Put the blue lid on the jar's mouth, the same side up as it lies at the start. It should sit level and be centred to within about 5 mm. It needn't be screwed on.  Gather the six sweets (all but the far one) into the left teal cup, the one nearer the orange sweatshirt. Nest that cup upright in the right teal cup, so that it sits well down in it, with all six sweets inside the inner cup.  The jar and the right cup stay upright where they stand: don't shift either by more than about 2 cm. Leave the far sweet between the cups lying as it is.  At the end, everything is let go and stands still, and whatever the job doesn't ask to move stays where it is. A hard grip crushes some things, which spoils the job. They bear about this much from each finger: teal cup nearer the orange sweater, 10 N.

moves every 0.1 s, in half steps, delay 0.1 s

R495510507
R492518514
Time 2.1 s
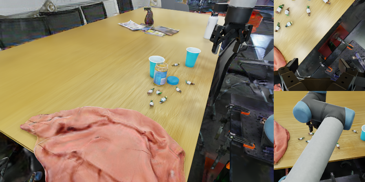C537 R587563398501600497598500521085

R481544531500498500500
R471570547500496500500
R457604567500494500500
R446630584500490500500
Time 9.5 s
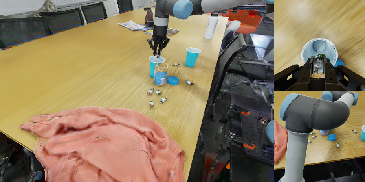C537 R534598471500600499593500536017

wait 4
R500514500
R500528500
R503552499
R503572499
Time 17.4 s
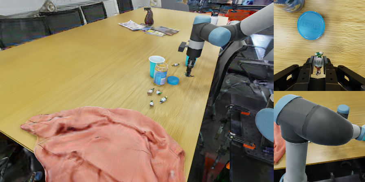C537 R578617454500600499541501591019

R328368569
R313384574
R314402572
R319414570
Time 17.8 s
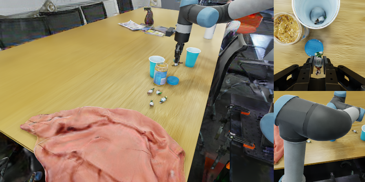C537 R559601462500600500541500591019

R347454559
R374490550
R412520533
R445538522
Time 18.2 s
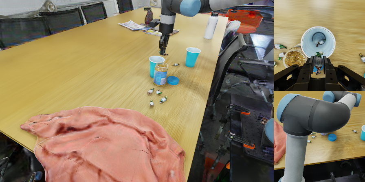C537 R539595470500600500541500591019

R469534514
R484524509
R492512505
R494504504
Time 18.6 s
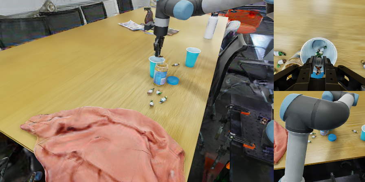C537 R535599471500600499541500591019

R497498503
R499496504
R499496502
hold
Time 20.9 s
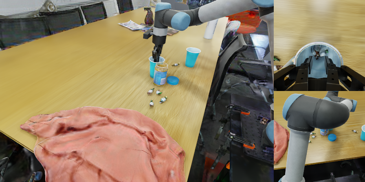C537 R534610471500600499541501591027

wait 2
R500482500500504500500
R500464500500510500500
R498428484500528500500
R496392473502542501500
R490384432502564501500
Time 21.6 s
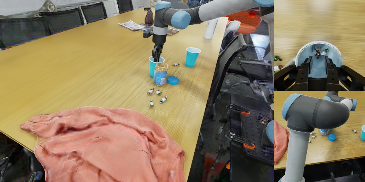C537 R534609471500600499543501590027

R484388397502578501500
R478424352503600499500
R474460316503616499500
R470492293503628499515
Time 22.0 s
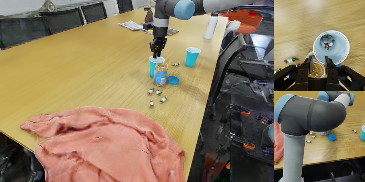C537 R532597462500600499566501575027

R471514281502636501515
R469528274502636501515
R470536272502634501515
R473558282502618501500
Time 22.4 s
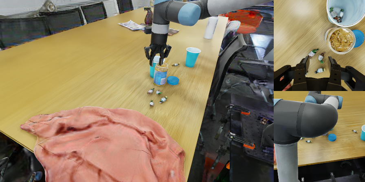C537 R528598434501600499597500524041

R473580292502604501500
R480606334502574501500
R485626372502548501500
R491616417502526501500
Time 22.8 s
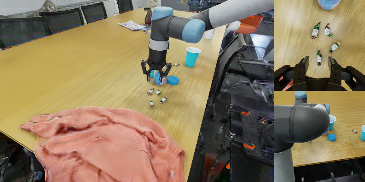C537 R525606411501600500598499483042

R495602451500512500500
R499570476
R500542489
R500522496
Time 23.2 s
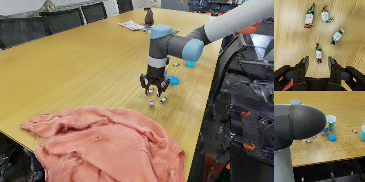C537 R524620401500600500596500472042

R501510498
R501504498
hold
hold
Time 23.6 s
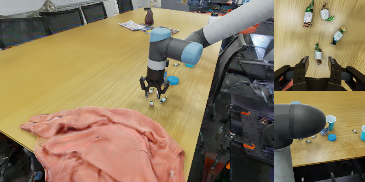C537 R524622401500600500596500472042

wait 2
R499514502500490500500
R497528501500482500500
R497548501500478500500
R497564501500478500500
R497560501500484500500
R499554502500490500500
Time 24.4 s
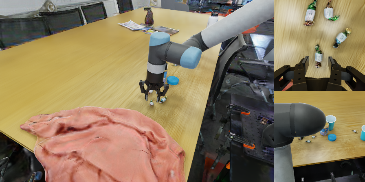C537 R524626401500600500598500478042

R500536500
R500524500
R500512500500498500460
R500504500500500500460
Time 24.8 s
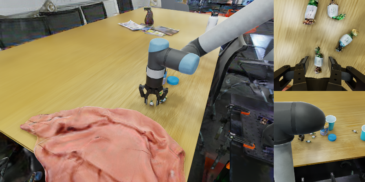C537 R523632401500600500598500482042

R500502500500500500460
hold
R500500500500500500473
R500498500500500500482
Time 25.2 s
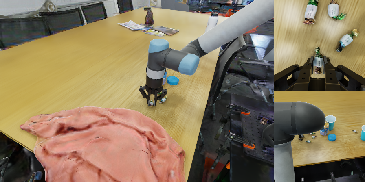C537 R523632401500600500598500482017

R500498500500500500482
R500484500500500500482
R502470501
R502436507
R501402513
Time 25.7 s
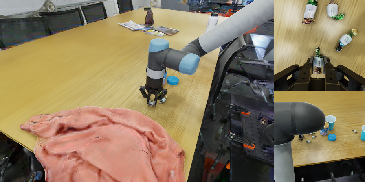C537 R524632401501600500598499482018

R503366537
R505338560
R512334597
R518338627
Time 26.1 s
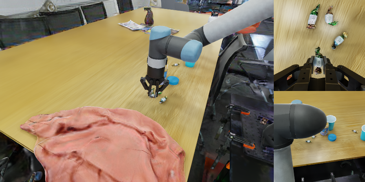C537 R524618404501600499598499483018

R522362659
R526386682
R531410698
R533428708
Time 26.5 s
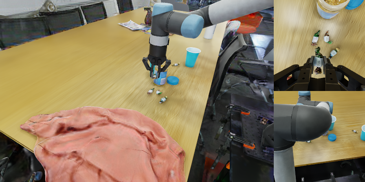C537 R526602421501600499598499483018

R534442712
R534450717
R533462708
R533470697
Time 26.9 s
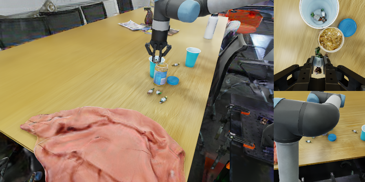C537 R530594445500600500598500483018

R527500663
R524528633
R517544590
R511552560
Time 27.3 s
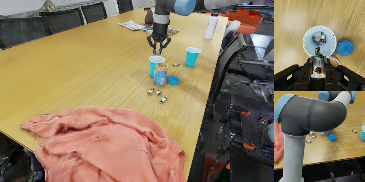C537 R533593464500600500598500483018

R508540535
R505526521
R503514514
R503508510
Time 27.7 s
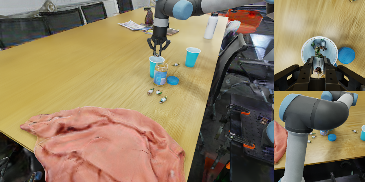C537 R534599470500600500598500483018

R503504508
R504502506
R503500503
hold
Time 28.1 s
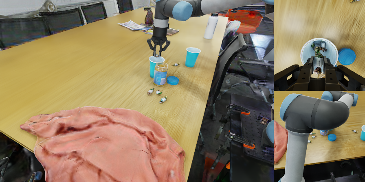C537 R534600471500600500598500483018

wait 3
R500510500
R500522500
R500542500
R501562498
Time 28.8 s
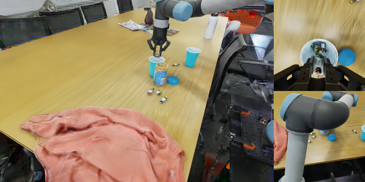C537 R534601472500600500598500482018

R501564498
R503562499
R503546499500500500514
R503532499500500500508
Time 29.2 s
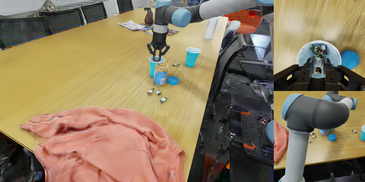C537 R534607472500600500598500482018

R501518498500500500508
R501510498500500500508
R501506498
R500504500
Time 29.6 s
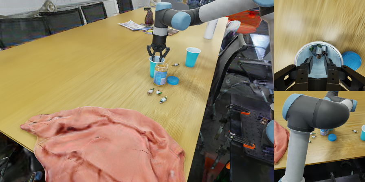C537 R534610472500600500598500482026

hold
hold
hold
hold
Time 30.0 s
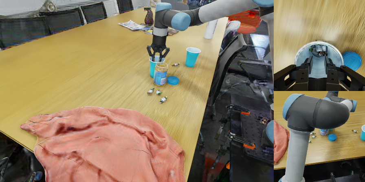C537 R534611471500600500598500482026

hold
R500484500
R501470498500502500500
R501436487500508500500
R500404478500512500500
R502390445502518501500
R503388415502522501500
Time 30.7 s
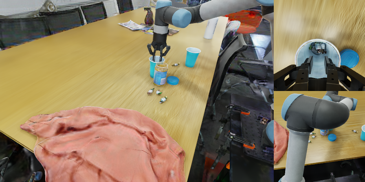C537 R535606470501600499598499480026

R507420372502528501500
R509452336502532501500
R511488309502536501521
R513512295502538501521
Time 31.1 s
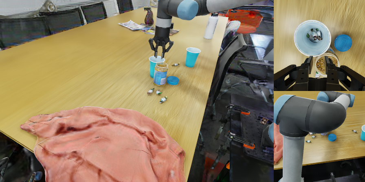C537 R536596457501600499595499469026

R513530288502538501521
R514542285502536501520
R513568299500532500506
R514592314499526502500
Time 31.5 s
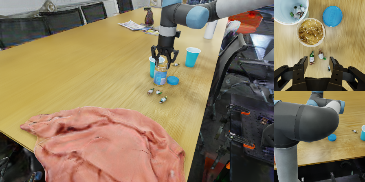C537 R537600432501600500589499454046

R510612356499518502500
R508624391501512503500
R506608429502506501500
R502592456
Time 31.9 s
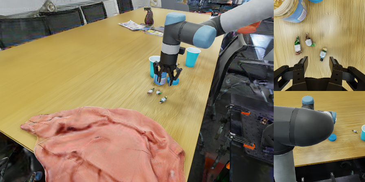C537 R538613414500600499585499447046

R501562475
R499538485
R499520491
R500510496
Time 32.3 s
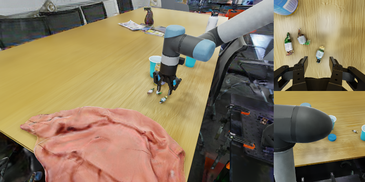C537 R539621410500600500584500446046

R499504497
hold
hold
R500496500
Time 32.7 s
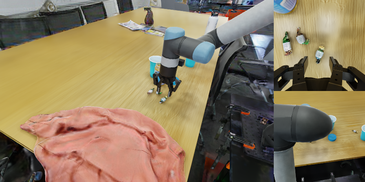C537 R539623410501600500584499446046

R500496500
R500496500
R500496500
R499496502
R499496502
R499496502
R499510504499516502500
R500524504499530502500
R500544504499534502500
R502562505500532500500
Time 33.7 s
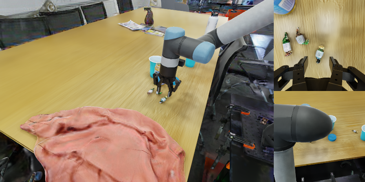C537 R539623410500600500581500442046

R503564503500522500500
R504558501500514500500
R504544500498508499500
R504532500
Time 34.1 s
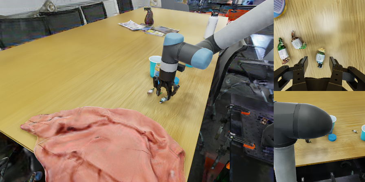C537 R538629410499600500575501434046

R504520500498502499460
R504514500498502499460
R504510500498500499460
R504510500
